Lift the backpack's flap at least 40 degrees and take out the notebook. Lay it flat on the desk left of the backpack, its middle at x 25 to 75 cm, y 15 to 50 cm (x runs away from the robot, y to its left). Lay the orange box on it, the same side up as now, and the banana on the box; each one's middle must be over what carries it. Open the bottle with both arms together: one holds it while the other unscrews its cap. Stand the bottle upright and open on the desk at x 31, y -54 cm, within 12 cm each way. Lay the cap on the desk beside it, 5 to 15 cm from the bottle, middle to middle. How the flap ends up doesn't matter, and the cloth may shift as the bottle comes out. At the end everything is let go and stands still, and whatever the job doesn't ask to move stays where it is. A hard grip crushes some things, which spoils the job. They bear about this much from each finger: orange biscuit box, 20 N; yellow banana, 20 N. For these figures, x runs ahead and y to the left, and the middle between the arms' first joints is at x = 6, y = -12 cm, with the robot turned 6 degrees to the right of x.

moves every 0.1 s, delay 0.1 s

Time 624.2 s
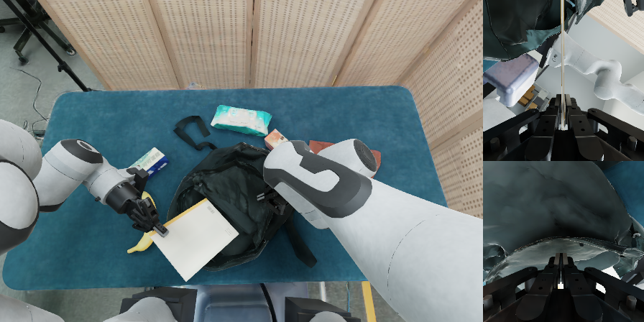C568 R512682297449586497504499400001e552545218 L447671270576515437545418536005e420558258

R515516510499500497499 L461470495508506497496
R515517509499499497499 L460473496508506497496
R515516507499499497499 L456476495509506496496
R515516507499499497499 L460479495507505497496
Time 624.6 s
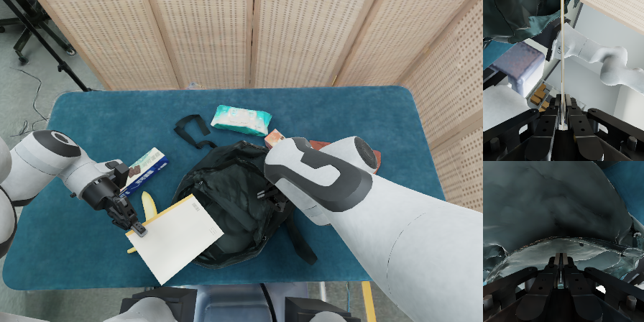C568 R512682298449586498504499400001e552545219 L436665270573520435545414524005e418555253

R515516506499499497499 L456486496507504497496
R515516505499499497499 L452493496507503497496
R515516505499499497499 L453497496506502497496
R515516505499499497499 L451501497505502497496
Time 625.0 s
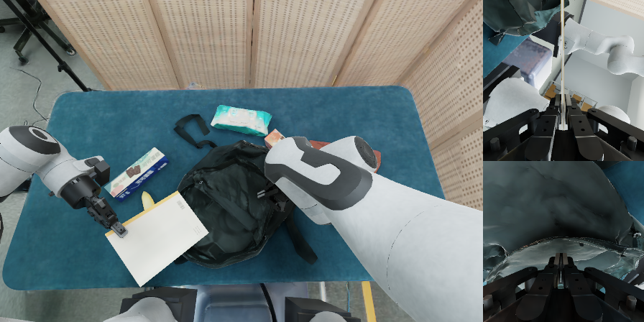C568 R512682299449586498504499400001e552545220 L424663269571525434543411514005e416555251

R515516505499500497499 L449506498505502497496
R515516505498500497499 L450509499504502496496
R515516505499500497499 L448511499504502496496
R515516505499500497499 L447513499504501497496
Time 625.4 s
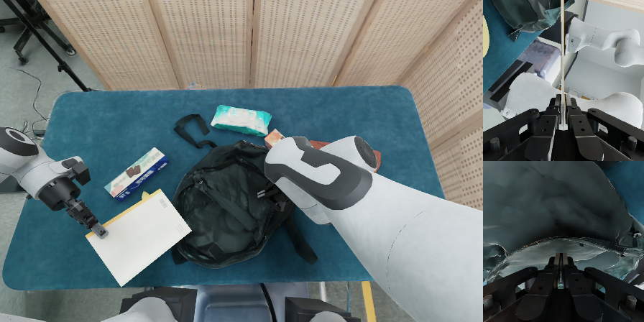C568 R512682299449586498504500400001e552545220 L412665269572529437542409506005e413556251

R515516505499500497499 L448513499503501497496
R515516505499500497499 L446513499504501497496
R515516505499500497499 L445514500504502497496
R515516505499500497499 L447513500504502497496
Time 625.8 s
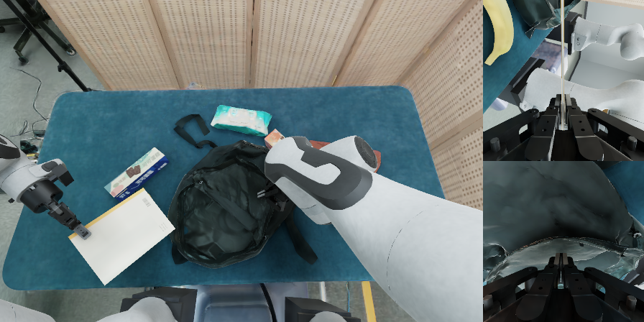C568 R512682299449586498504500400001e552545220 L399669269573531439539408499005e407560255

R515516505499500497499 L446513500505502497496
R515516505499500497499 L445513499505502497496
R515516505499500497499 L447512498504502498496
R515516505499500497499 L446512498504502498496
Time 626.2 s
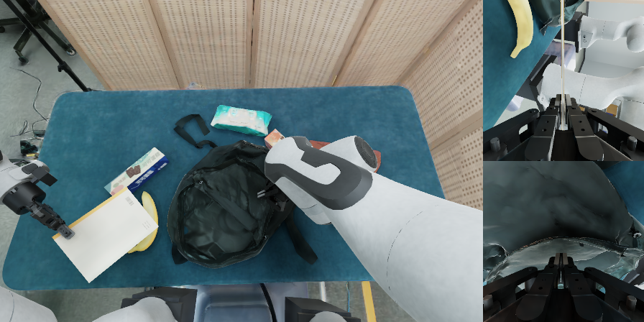C568 R512682299449586498504500400001e552545220 L386673270573534441537407492005e401565258

R515516505499500497499 L445513498504501497496
R515516505499500497499 L447512498504501497496
R515516505499500497499 L447515498504501497496
R515516505499500497499 L448518497505502497496
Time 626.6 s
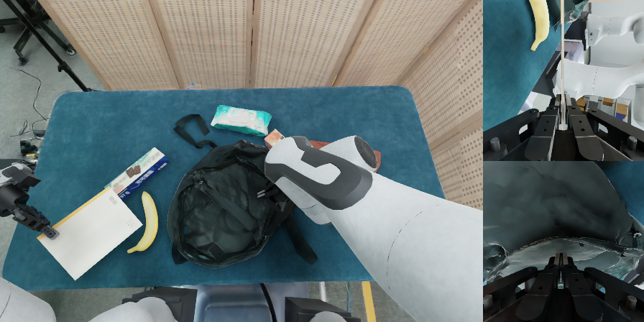C568 R512682299449586498504500400001e552545220 L373678270574538444535408484005e395571261

R515516505499500497499 L458514497503502497496
R515516505499500497499 L468520496503502498496
R515516505499500497499 L478524496503502499496
R515516505499500497499 L484522496503502499496
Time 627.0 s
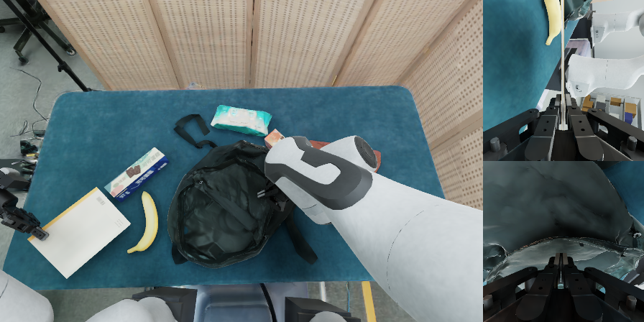C568 R512682299449586498504500400001e552545220 L363684270574540447533408478005e389577262

R515516505499500497499 L488522496503502500496
R515516505499500497499 L491520497
R515516505499500497499 L492518498502500500496
R515516505499500497499 L493515498502500500496
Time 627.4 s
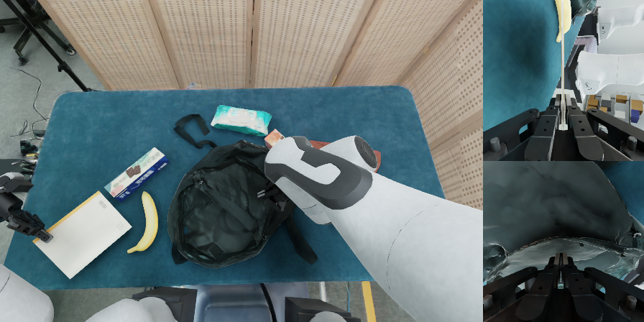C568 R512682299449586498504500400001e552545220 L362691270573542446533409474005e387581264

R515516505499500497499 L493510498
R515516505499500497499 L493508498
R515516505499500497499 L493508498
R515516504499500497499 L494509499501498500496
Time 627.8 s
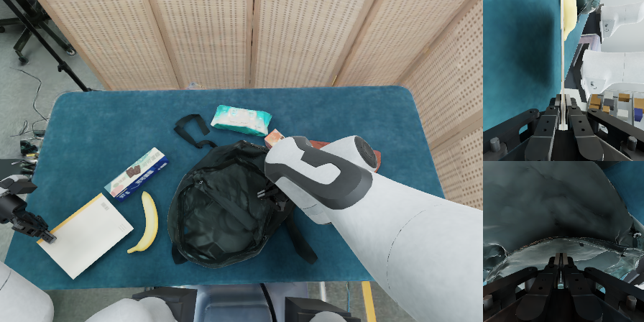C568 R512682299449586498504500400001e552545220 L361695269573543446532410472005e386582264

R515516504499500497499 L494509499
R515516504499500497499 L494508499
R515516504499500497499 L494506500
R515516504499500497499 L494504500
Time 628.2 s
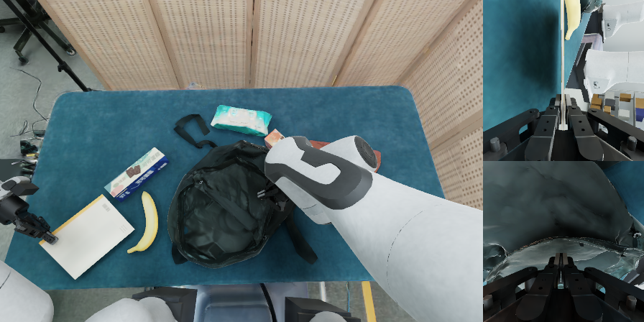C568 R512682299449586498504500400001e552545220 L361697269573543446532410471005e385583265

R515516504499500497499 L494502501
R515516504499500497499 L494501501
R515516504499500497499 L494501501
R515516504499500497499 L494500501
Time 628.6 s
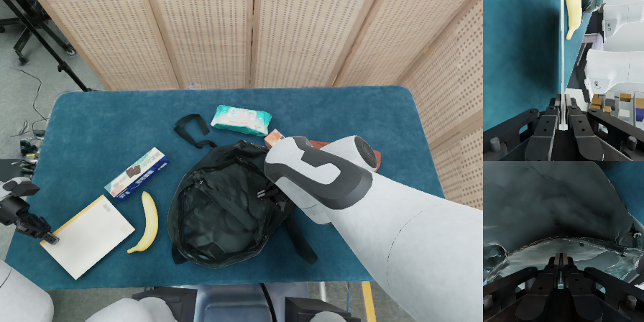C568 R512682299449586498504500400001e552545220 L361698269573543447532410471005e385584265

R515516504499500497499 L495500500
R515516504499500497499 L497500500
R515516504499500497499
R515516504499500497499
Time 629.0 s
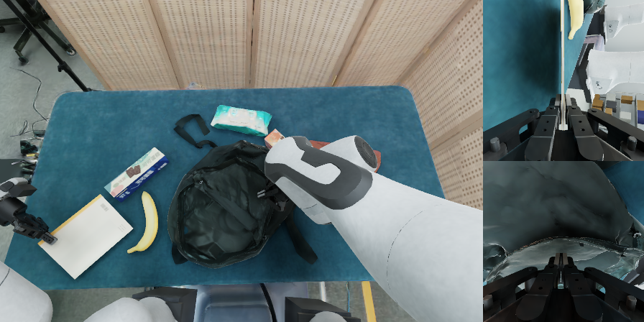C568 R512682299449586498504500400001e552545220 L359698269573544448533410471005e384584264

R515516504499500497499 L502498501
R515516504499500497499 L502498501
R515516504499500497499 L501497500
R515516504499500497499 L501498499
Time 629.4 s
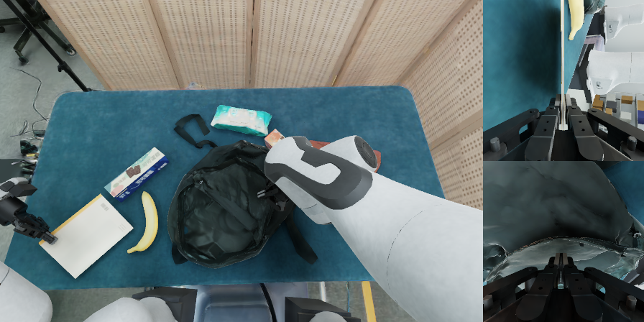C568 R512682299449586498504500400001e552545220 L360699269574543448533410471005e384585264

R515516504499500497499 L500498499
R515516504499500497499
R515516504499500497499
R515516504499500497499
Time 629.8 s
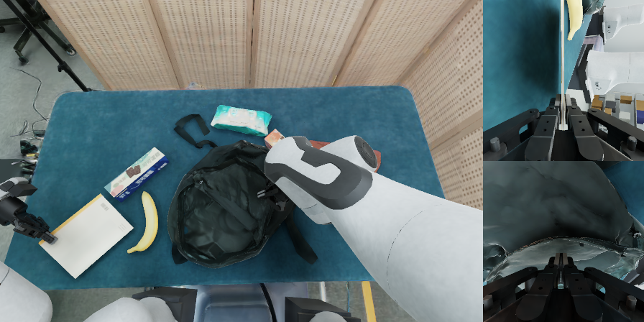C568 R512682299449586498504500400001e552545220 L360698269574543448532410471005e384585264

R515516504499500497499
R515516504499500497499 L500500499500500501514
R515516504499500497499
R514514503499500497499 L501500499500500503513
R513512502499500497499 L501501498501500504500
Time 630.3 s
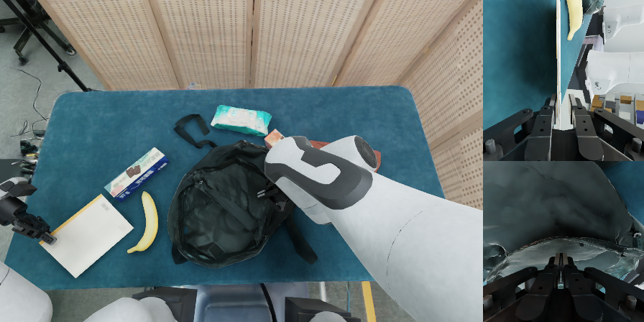C568 R512682299449586498504500400001e552545220 L360698269574543448532410472017e384585264

R511506500499500497499 L502501498502500506516
R508501497499500497499 L503502498503500507516
R507493495498500496499 L506503497503500508531
R506486492498500496499 L509503495503500509522
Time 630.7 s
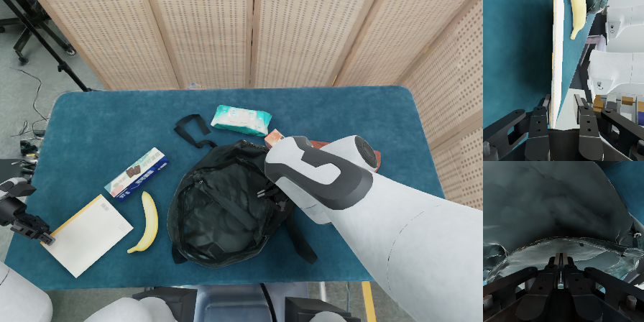C568 R512682299449586498504500400001e552545219 L359699269573545448535411472033e384584264

R508475492498500497499 L512505493504500510531
R508464492 L514506492504500510521
R513459494499503497514 L514506492505500510528
R518459497499506495500 L513506493505499510518
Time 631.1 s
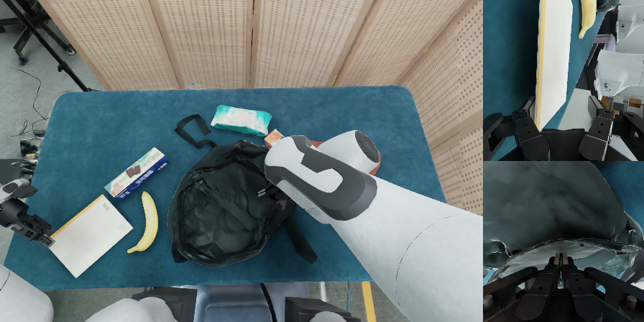C568 R513678299450587496505499400003e553544215 L360701268569551449541414470067e387581264

R526470499499512491511 L507504498504499508514
R531481500498516488500 L501502503503499506500
R534492501497520486510 L494501508503500505500
R536499503498522484511 L488501512503500504500
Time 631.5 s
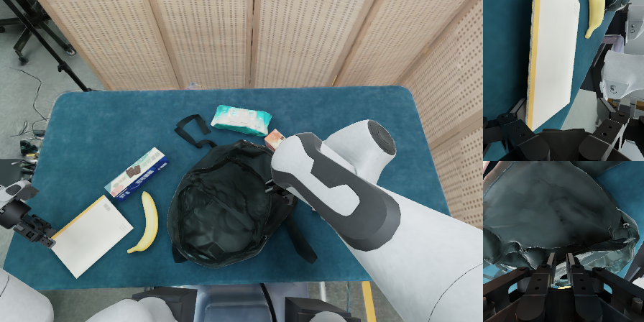C568 R518670301456590501495498400016e553544207 L361702268567555451546417469085e389578263

R536502505498523483519 L484495515503500503500
R535502506498524483511 L482490516502500503500
R536502507499524483520 L485480516
R536502508499524483512 L489473516502500502500
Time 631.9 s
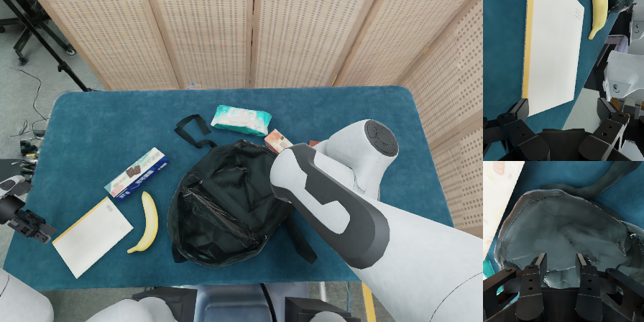C568 R528672305470595507473498404036e552544206 L357700272565558452549419468085e389577262

R539508509499524482518 L503473521506501506500
R542514511499525482510 L517473526509502510500
R542520513499523484514 L531476530512503514500
R540524514499522486508 L541481531515504516500
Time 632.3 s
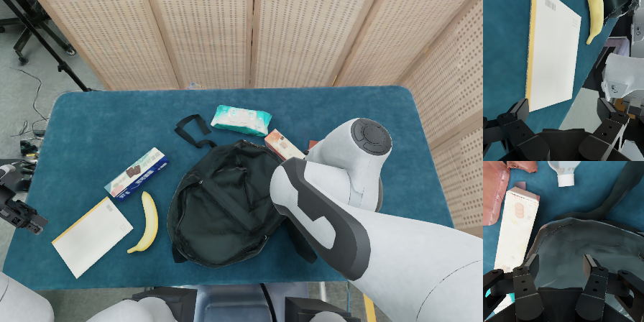C568 R539674308488599510452503412055e551544208 L355693278562563453552423464085e392574261

R533523513500518489507 L542486524514504515500
R530522514500517490506 L544488520514503515500
R529521516500517490506 L544490519515502515500
R525517516500515491500 L539491516514502514500
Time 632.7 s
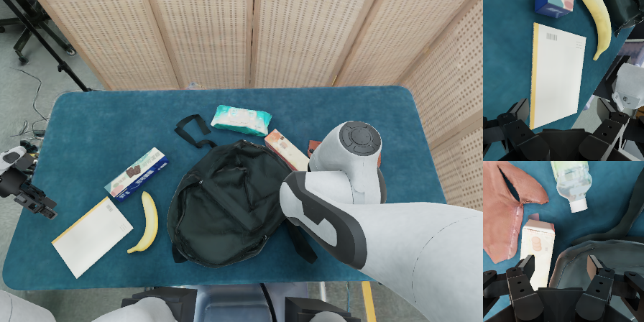C568 R549682311503599510438509422066e553545217 L364689289550576459561435454085e403563256

R519513515501512493500 L541490517515502514500
R515510514501510495500 L542490520516503515500
R511506511501508496500 L538491517514503514500
R507502509502506497500 L540493518514503514500
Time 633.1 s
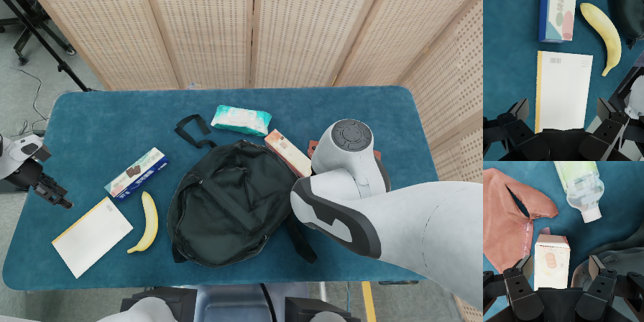C568 R555687313510599508431513429068e557546224 L373687297538587468567450445085e411555249

R505499507502504497500 L540496519513503514500
R504497505502503497500 L536498516512503513500
R504496504502502498500 L537500517511504512500
R504496504501502498500 L537502518511504513500
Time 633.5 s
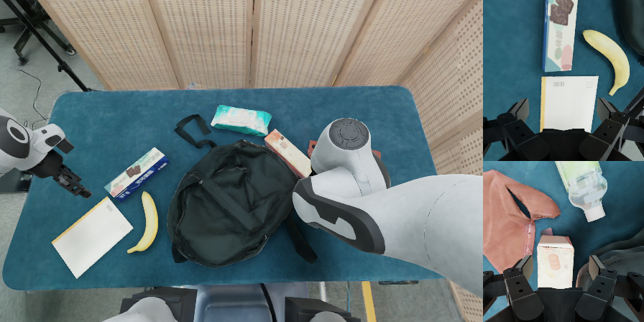C568 R556688314511599508429514431068e558547226 L382685305528593476571463440085e418551243

R504496504501502498500 L533502516510504512500
R503497503 L534503517510504512493
R502498501 L534503518510504512493
L530502517510504512500
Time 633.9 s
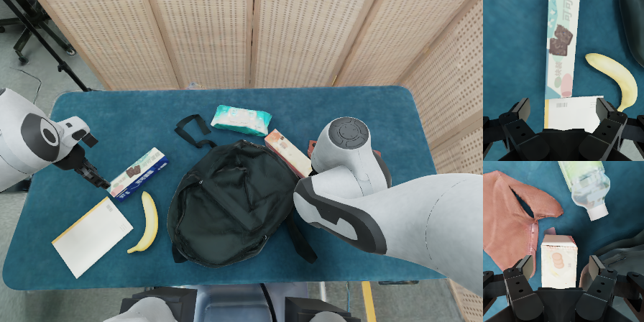C568 R556687316512599509428515432068e558547226 L393686313518597484573476436080e422549240

L528502515509504511500
L524501512508504510500
L520500510508504509500
L517500507507503508500
